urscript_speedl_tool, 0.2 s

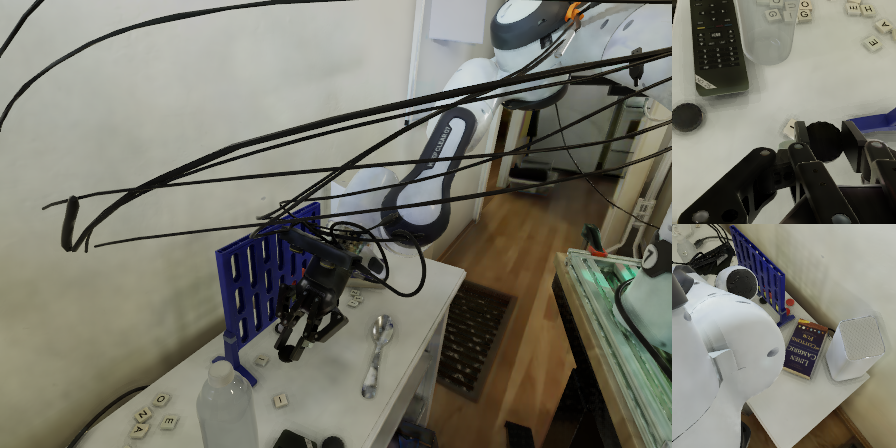R -71 422 432, -45 70 -55, -82 -7 57, 31. Camera 503, 1 42 91, 100 -1 0

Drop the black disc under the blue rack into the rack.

speedl(in_tool([0.060, 0.020, -0.098, 0.03, -0.79, -0.33]), a=5)
rq_move(255)
